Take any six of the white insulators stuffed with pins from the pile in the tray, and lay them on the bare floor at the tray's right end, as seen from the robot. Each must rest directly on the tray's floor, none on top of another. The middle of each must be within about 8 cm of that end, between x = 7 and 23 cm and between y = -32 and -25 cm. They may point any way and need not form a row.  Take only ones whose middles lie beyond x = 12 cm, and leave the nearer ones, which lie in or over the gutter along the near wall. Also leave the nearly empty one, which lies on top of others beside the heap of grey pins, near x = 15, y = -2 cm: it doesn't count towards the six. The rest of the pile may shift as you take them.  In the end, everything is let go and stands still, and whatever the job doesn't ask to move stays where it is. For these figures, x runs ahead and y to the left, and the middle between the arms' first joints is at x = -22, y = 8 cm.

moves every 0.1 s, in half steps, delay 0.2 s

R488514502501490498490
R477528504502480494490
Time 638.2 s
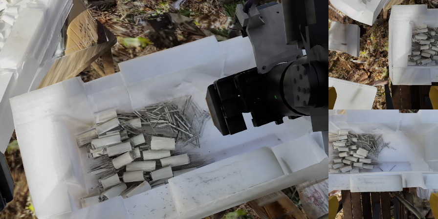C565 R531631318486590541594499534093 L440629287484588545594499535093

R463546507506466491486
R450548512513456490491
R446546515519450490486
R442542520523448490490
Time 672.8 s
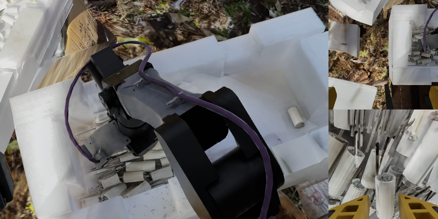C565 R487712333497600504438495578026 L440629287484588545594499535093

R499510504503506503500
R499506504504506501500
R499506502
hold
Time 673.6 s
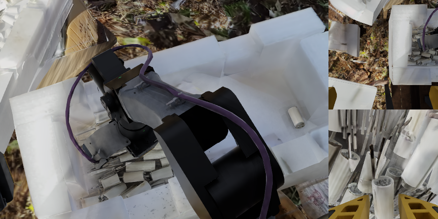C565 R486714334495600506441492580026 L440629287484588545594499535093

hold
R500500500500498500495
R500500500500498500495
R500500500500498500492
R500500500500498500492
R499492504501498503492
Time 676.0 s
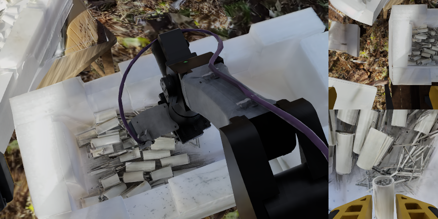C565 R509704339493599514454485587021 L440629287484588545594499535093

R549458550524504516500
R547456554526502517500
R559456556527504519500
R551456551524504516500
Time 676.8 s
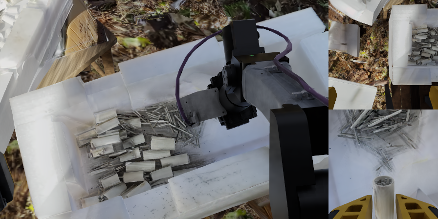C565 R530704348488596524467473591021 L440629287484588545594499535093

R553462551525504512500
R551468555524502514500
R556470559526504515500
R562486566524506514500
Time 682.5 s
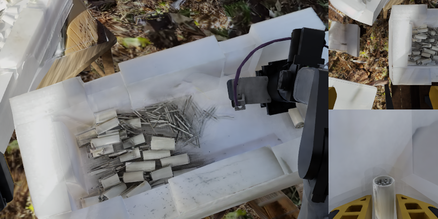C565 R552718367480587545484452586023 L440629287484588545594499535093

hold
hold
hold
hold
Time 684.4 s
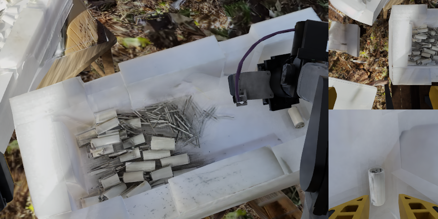C565 R551709365479587545483452586027 L440629287484588545594499535093

R412462441477500510500
R416470440477502510500
R416474440477504508500
R440476450483506506500
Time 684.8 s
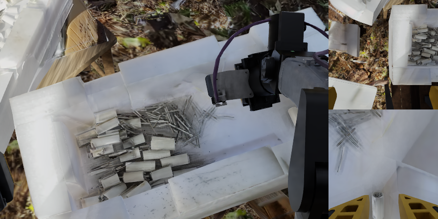C565 R538704360474589537479458588027 L440629287484588545594499535093

R440476450483506506500
R440474450483506506500
R425474446480506507500
R440472452483504504500
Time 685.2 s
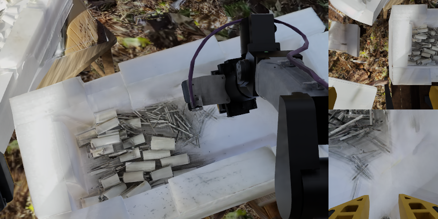C565 R526704355471591529479464591027 L440629287484588545594499535093

R440472452483506506500
R439470454483506506500
R425468450482506508500
R438468460484504507500
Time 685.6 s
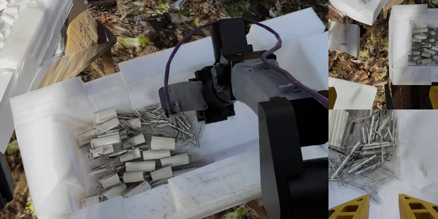C565 R516705350469592522478471593027 L440629287484588545594499535093

R438466462484504507500
R433464464484506508500
R419464461483504510500
R431468463484504508500
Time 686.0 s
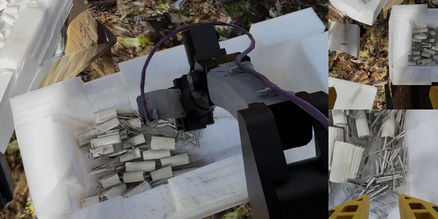C565 R506705344467593515478477595027 L440629287484588545594499535093

R433474462481504510500
R432480460479504509500
R427486457477504508500
R420500457475502509500
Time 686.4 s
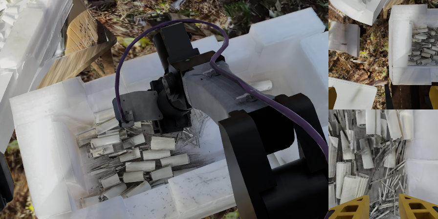C565 R495702341464593511477480595027 L440629287484588545594499535093

R431508463474502507500
R445510471476504505500
R464502477479504504500
R474502479483504504500
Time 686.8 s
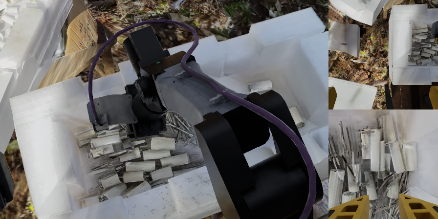C565 R483704338461592505476485596027 L440629287484588545594499535093

R479506483486504503500
R480512481486504503500
R478512485488504502500
R479506489492502503500
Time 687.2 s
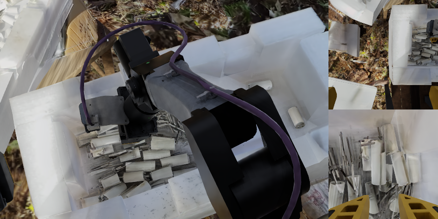C565 R480706337461592501476489597027 L440629287484588545594499535093

R479502494494502504500
R478502495496502505500
R477504497496504505500
R479500498496502505500
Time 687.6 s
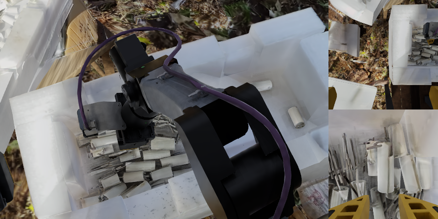C565 R479709335462593498476492597027 L440629287484588545594499535093

R481496499498502506500
R483490500498502506500
R483488500498502506500
R484488498498502506500
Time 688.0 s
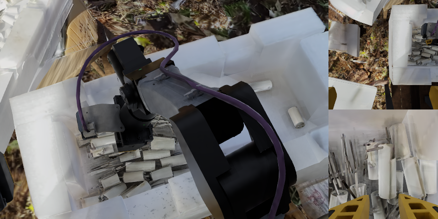C565 R478711335462593497476493597027 L440629287484588545594499535093

R486488498498502506500
R487490499498502506500
R491492501
R496494500
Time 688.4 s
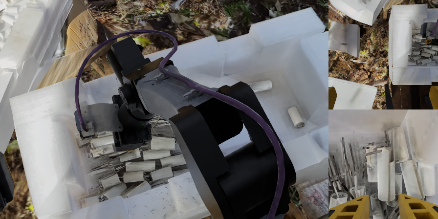C565 R477711335461592497477493597027 L440629287484588545594499535093

R498496499
hold
hold
R496506500
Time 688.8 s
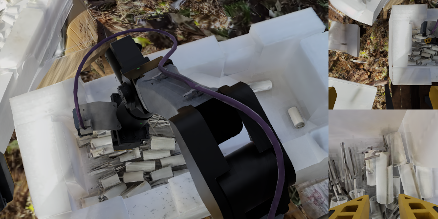C565 R476710335460592497478494597027 L440629287484588545594499535093

R491512501
R490514503500502500500
R490518503
R494522504
R494520504
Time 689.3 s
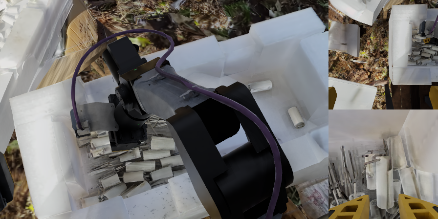C565 R475710335460591497478494597027 L440629287484588545594499535093

R494520504
R495520502
R497516503
R499512504
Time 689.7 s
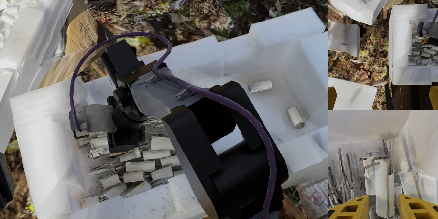C565 R474713335460591497479494597027 L440629287484588545594499535093

R501510503
R501510503
R501510503
R504510501
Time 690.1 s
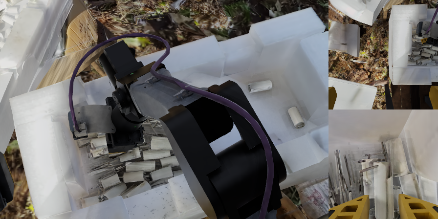C565 R473713335459591497479494597027 L440629287484588545594499535093

R502508501
R502504501
hold
R504502501
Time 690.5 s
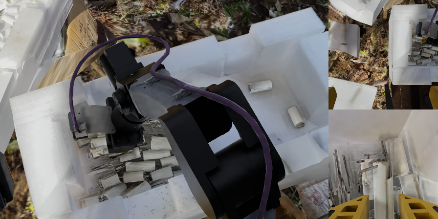C565 R473714335459591497479494598027 L440629287484588545594499535093

R504502500
R503502499
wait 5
R500502500501500498495
R500500500501500498495
R498500499501500498492
R498500499501500498492
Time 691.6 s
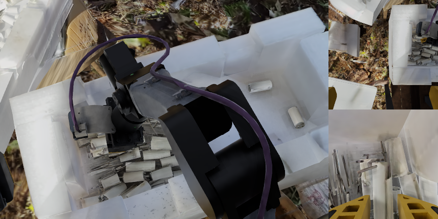C565 R473714335459591497479493597023 L440629287484588545594499535093

R497490503502500501492
R495480507503500503495
R495472507503500503495
R495464507503500503506
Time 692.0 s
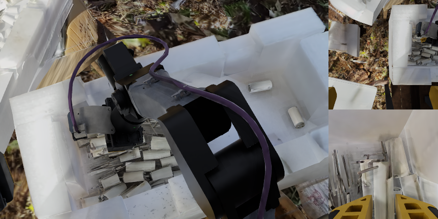C565 R473714335460592497479493597020 L440629287484588545594499535093

R495454507
R494442509
R506424507507508503500
R521412502510514502500
R550406505513526499500
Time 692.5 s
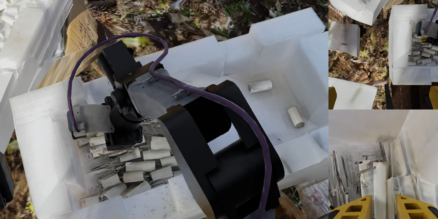C565 R473713335460591498479493597020 L440629287484588545594499535093

R575414507516536498500
R572436510513534499500
R582456522514538497500
R582462537520540499500
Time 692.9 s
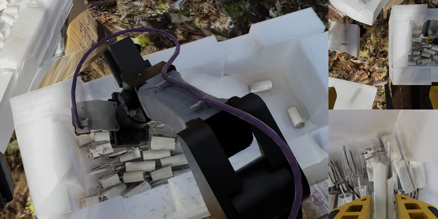C565 R479705334462592505488489599020 L440629287484588545594499535093

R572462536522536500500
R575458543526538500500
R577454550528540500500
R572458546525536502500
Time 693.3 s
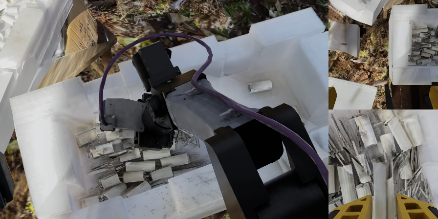C565 R491705335468594514505487599020 L440629287484588545594499535093

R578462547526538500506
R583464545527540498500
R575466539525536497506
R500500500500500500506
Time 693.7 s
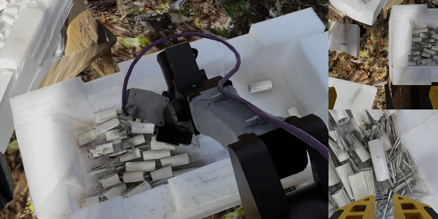C565 R502704339473593525522480596014 L440629287484588545594499535093

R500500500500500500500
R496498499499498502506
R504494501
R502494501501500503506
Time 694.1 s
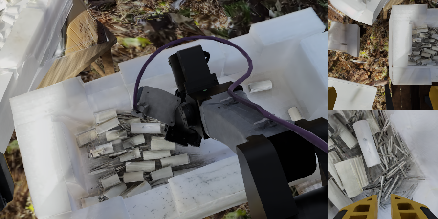C565 R507704340477593529528478593009 L440629287484588545594499535093

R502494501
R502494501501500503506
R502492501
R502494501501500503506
